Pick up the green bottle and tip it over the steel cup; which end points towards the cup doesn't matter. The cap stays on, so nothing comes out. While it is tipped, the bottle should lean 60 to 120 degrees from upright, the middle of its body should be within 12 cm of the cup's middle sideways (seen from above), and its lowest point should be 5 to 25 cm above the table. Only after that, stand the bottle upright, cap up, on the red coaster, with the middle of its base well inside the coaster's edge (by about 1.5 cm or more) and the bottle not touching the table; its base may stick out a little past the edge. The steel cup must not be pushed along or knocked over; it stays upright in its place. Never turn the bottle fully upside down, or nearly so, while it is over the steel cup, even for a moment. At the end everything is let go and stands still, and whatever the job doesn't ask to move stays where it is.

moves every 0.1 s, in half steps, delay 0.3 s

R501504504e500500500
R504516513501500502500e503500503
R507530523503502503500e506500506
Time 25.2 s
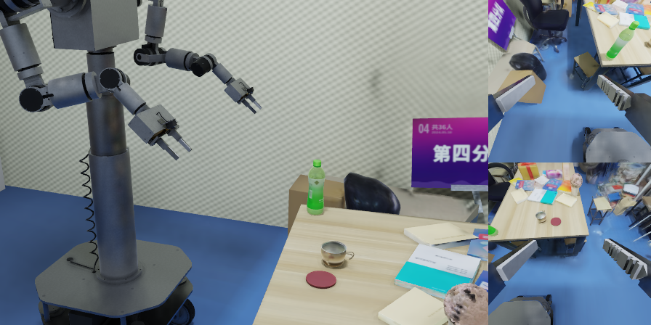C520 R458627622570567474468497405078e345594653 L515650833570568478471499404077e402597871 E500552

R510544532503504503500e507500508
R511556543503504503500e507500510
R510564551502504506500e508500512
R507568556502502506500e511500513
R505572563501500504500e509500516
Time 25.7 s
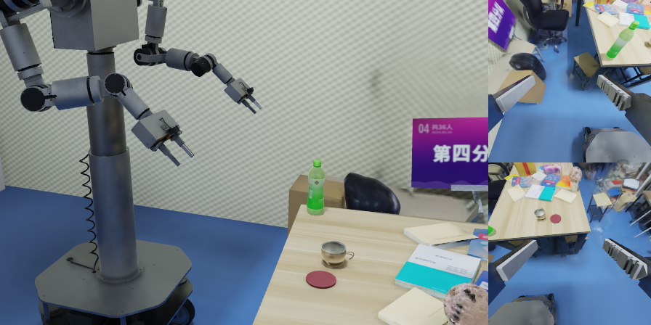C520 R459634626568568473465498406078e346594654 L515650833570568478471499404077e402597871 E500552

R503576568e510500518
R498578574501498502500e510500520
R493580578e513498521
R487578580501496502500e513498521
R482576577501492504500e513498521
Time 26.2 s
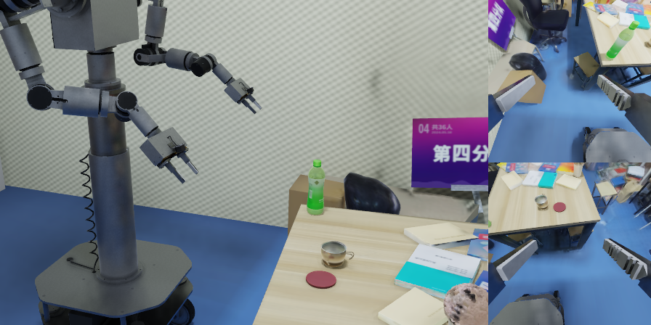C520 R460654641564571472462499408078e348594658 L515650832570568478471499404077e402597871 E500552

R479572572501490504500e510498520
R475568567501490502500e510498520
R471564562501490502500e509498520
R471558555501490504500e508498518
R470552545501490504500e507498517
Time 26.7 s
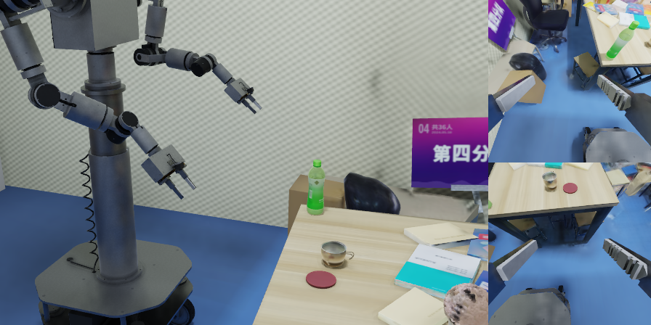C520 R455674660564573475465499406078e351594662 L515650832570568478471499404077e402597871 E500552

R472542538501492504500e505498515
R475536527501494504500e504500513
R483526524501494504500e503500510
R488516514e502500506
R495506510e501500504
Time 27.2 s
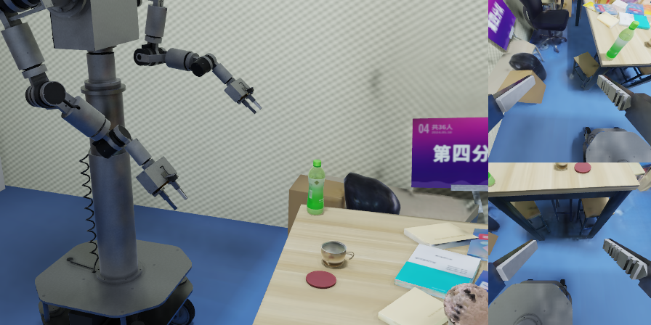C520 R448688671563575481471500404078e353593666 L515650832570568478471499404077e402597871 E500552

R499502504
R499500504
R500502506
R500502506
R500500506
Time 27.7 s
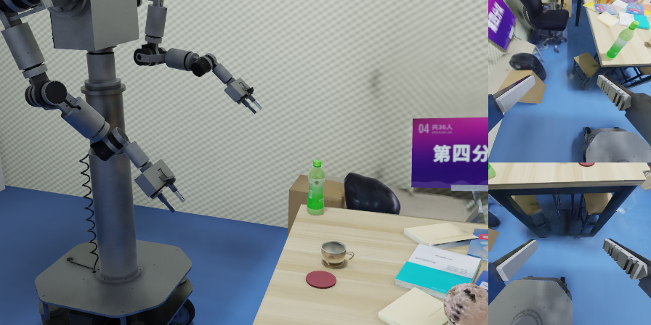C520 R446691673563576482473500404078e353593667 L515650832570568478471499404077e402597871 E500552

hold
hold
B505501506
B510502511
B515503516
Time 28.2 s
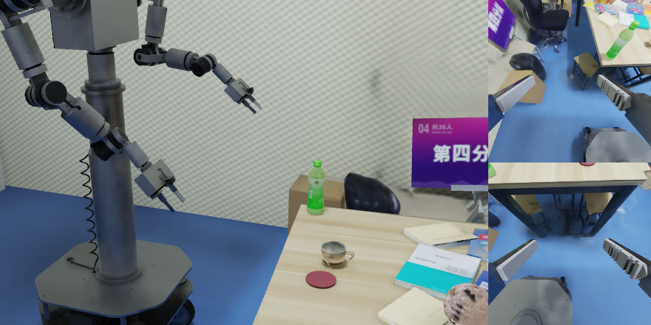C520 R446691673563576482473500404078e354593668 L515650832570568478471499404077e402597871 E500552

B518503518
B519504520
B519504520
B519505520
B519505520
B520505520
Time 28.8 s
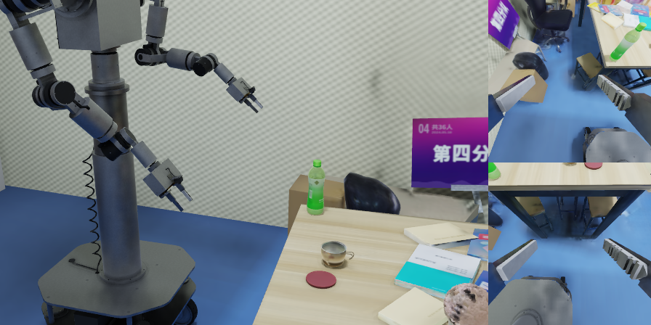C520 R453691676563576484476500403078e361593667 L517650837570568480474499403077e403597872 E500552

B520505520
B520505520
B520505520
B519504520
B519504521
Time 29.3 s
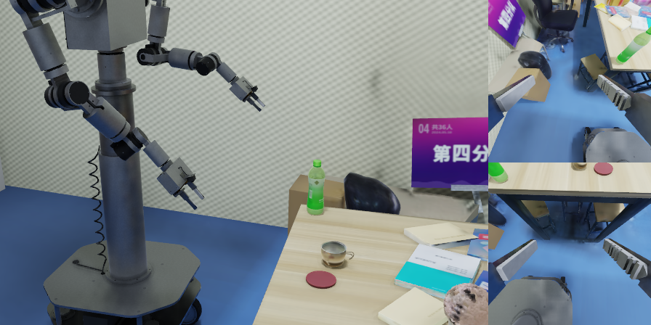C520 R464691679564576487481500402078e372593666 L520650843571568484479499402077e404597873 E500552

B519504521
B520505521
B520505520
B520505520
B520505520
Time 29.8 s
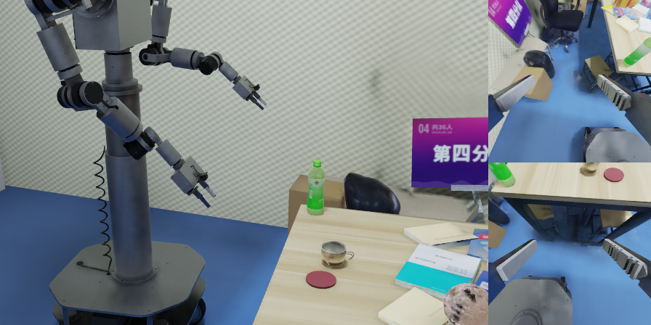C520 R474691683564576490486500401078e383593666 L522650850572568487483499401077e406597874 E500552

B520504520
B519504520
B519504520
B519505520
B520505521
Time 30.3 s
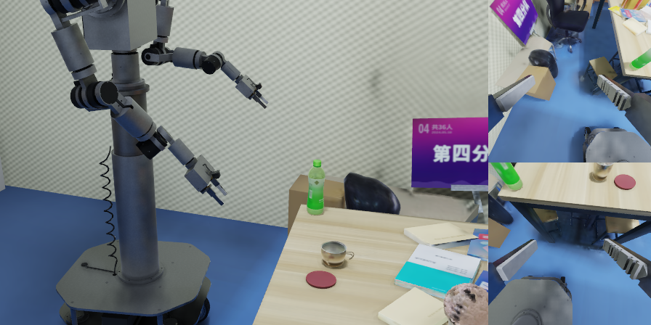C520 R484691688565576493490500400078e394593666 L525650857572568490488499401077e407597876 E500552

B520505520
B520505520
B520504520
B520504520
B520504521
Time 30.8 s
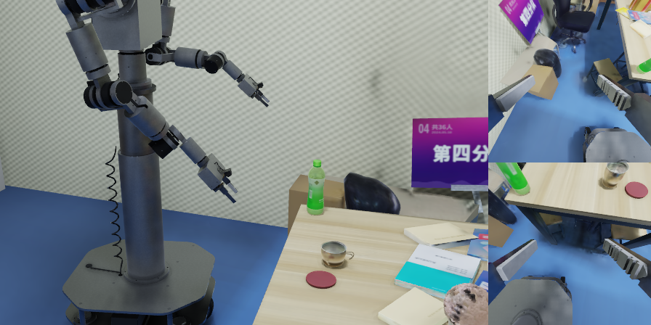C520 R494691693565576496495500400078e405593667 L527650863573568494493499400077e408597877 E500552

B520504521
B519505521
B519505520
B519505520
B520504520
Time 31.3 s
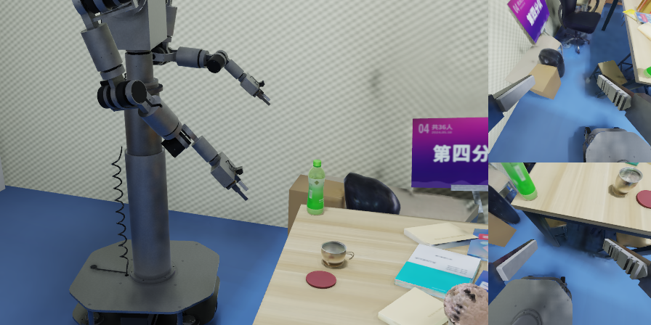C520 R504691699565576499500500400078e416593669 L528650870573568497497499400077e410597878 E500552

B520504520
B520504520
B520504521
B520504521
B520504521
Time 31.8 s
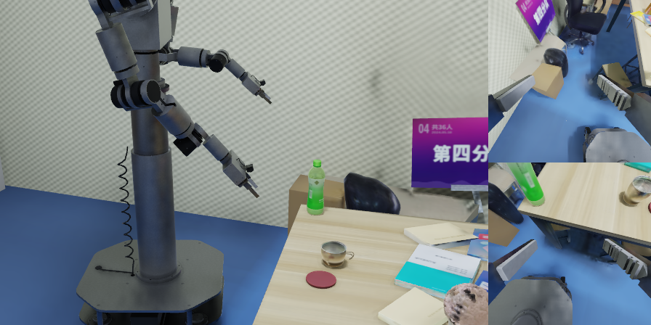C520 R513691705565576502504500400078e426593671 L530650877573568501502499400077e411597880 E500552

B520505520
B520505520
B520505520
B520504520
B520504520
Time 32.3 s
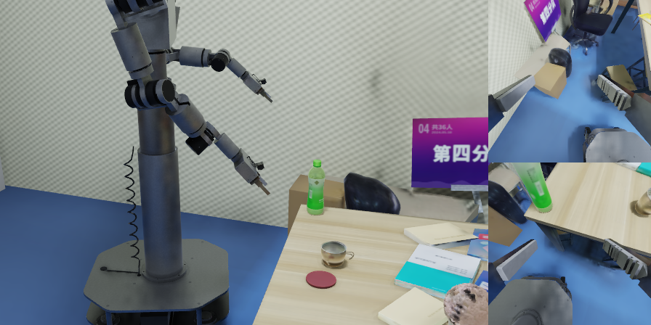C520 R522691711565576505509500400078e437593673 L531650884573568504507499400077e412597881 E500552

B520504520
B520504520
B520504520
B520504521
B520504521
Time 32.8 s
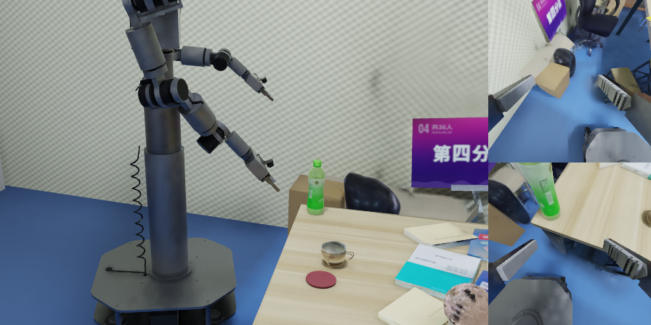C520 R531691718565576508513500401078e448593676 L531650891573568507511499401077e413597882 E500552

B519504521
B519504520
B519504520
B520504520
B515503515
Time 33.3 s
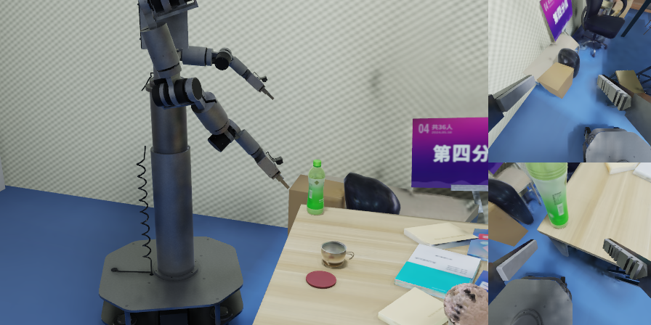C520 R539691725564576511518500402078e458593679 L532650898572568511516499401077e413597884 E500552

B511502510
B506502505
hold
hold
hold
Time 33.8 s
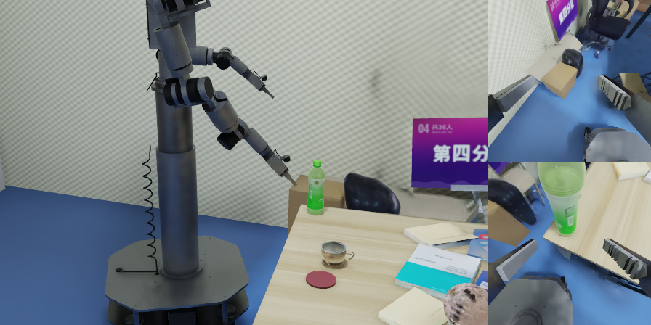C520 R546691731564576514522500402078e466593683 L532650904572568513520499402077e414597885 E500552

hold
R512506502501498494500
R521510506502498488500
R525508509500496488500
R524508513500494488500
R524510511501494486500
R526506515501492486500
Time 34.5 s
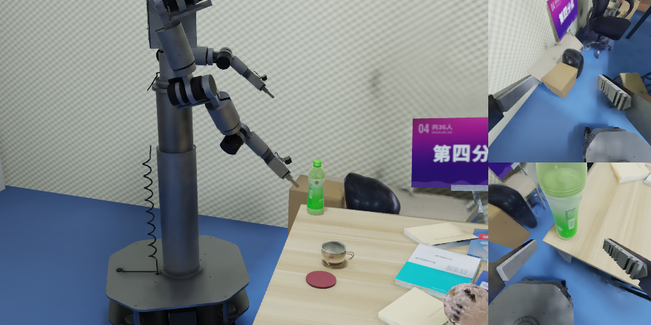C520 R548693732567573515521501402078e469593686 L532650904572568514520499402077e414598886 E500552

R525514509505496487500 L498506500
R525514507505498487500
R524514504502498488500e506538501 L500494500
R525512507502498488500e507536503 L500490500
R525512509503500486500 L498486500
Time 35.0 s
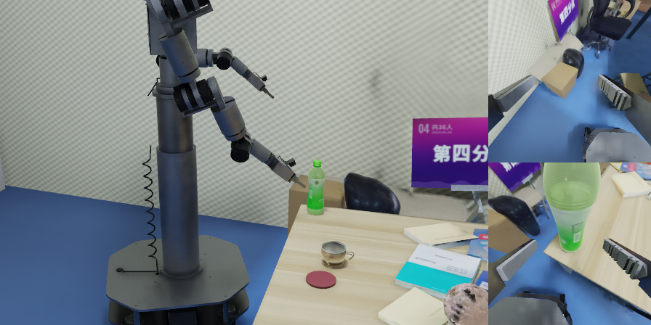C520 R554695735575563520526500403078e473597691 L532651905572568514520499402077e414604886 E500552

R525514507505500487500 L496488499
R525512507505500487500 L498488498
R525512507503500486500 L500484500
R523512506502500488500 L498482500
R525510507504500489500 L496484499
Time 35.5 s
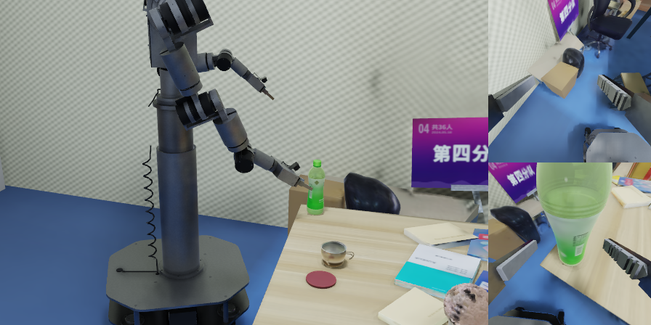C520 R561698737582553522526500404078e474607691 L532652905572568514520499402077e415614888 E500552

R527510507504500491500 L498482500
R525510507 L498482500
R521508506e501498547 L498482498e509512504
R517502509e503502525 L498480500
R507502503500500498460 L498486500
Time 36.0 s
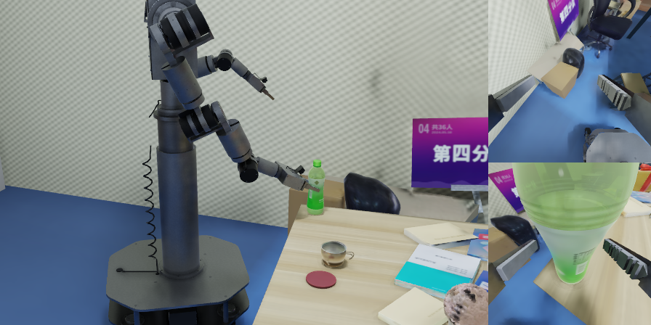C520 R568700738586544523526500403078e476616692 L532653905572568514520499402077e418624889 E500552

R502500500500500498460 L500490500
R502500502498500500479 L500492500
R500502500500500500487 L498494500
R500502500500500500487e500506488 L498496500
R500500500500500500487e502504488
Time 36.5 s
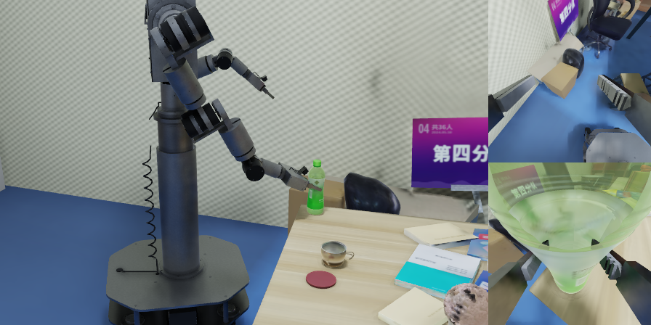C520 R571701739587544524526500404050e477616698 L532651905572568514520499402077e419626890 E500552

R501488496
R498474500
R496456499
R495444495
R487446504
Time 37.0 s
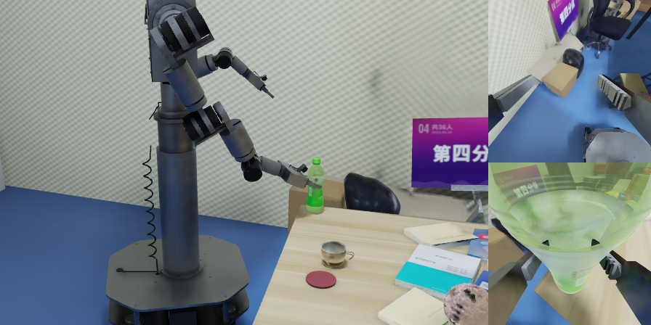C520 R571698741587543524528499404050e478617691 L532650905572568514520499402077e420626890 E500552

R486452499
R483482503
R481510505501498506490
R480518506499496506490
R482518509499496506490
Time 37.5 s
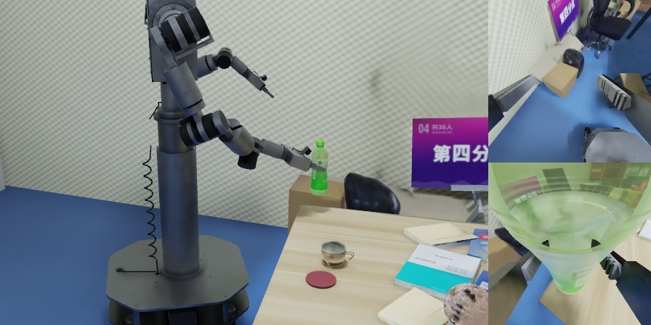C520 R573680740588541523526499403050e478619674 L532650905572568514520499402077e420626890 E500552

R480518508499496506490
R480516508499496504490
R489510504
R493508503
R495506503
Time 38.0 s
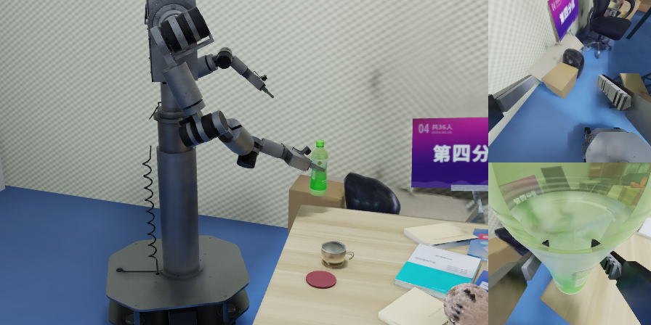C520 R572681739588542523525500403050e478619673 L532650905572568514520499402077e420626890 E500552

R498502502
hold
hold
hold
R503502486e500500490
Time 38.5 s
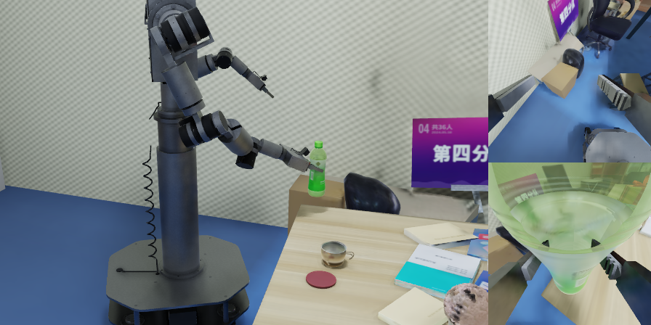C520 R571682740587543524526500403050e478619672 L532650905572568514520499402077e420626890 E500552

R514506450498500500490e496502469
R529510402496502499490e488500443
R535508356493506497490e482496421
R539502316489506496490e477488404
R536492291485504495490e470480390
R530482266478504496490e464470387
R521468260472504497490e462460391
